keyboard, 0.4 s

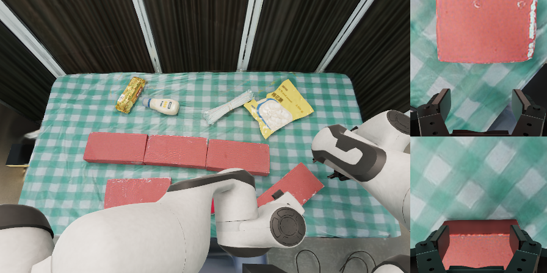R 395 785 203, -8 100 -5, 59 1 -80, 59. L 160 788 32, 5 100 7, 60 3 -80, 59. Camera 881, -2 92 38, 100 2 0

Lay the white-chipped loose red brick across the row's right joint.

R> a8 f40 s5 L> d8 f40 w8
